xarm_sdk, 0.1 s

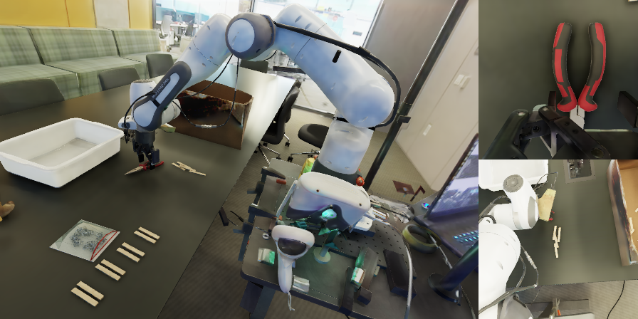R 685 14 22, -2 0 -100, -97 24 2, 69. Camera 89 662 599, 25 -82 -51, -91 -38 16
arm.set_servo_cartesian([684.6, 14.3, 21.7, 178.6, -0.2, -104.1])
arm.set_gripper_position(693)

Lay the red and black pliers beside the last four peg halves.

arm.set_servo_cartesian([693.5, 13.9, 12.9, 179.5, -0.2, -104.1])
arm.set_gripper_position(691)
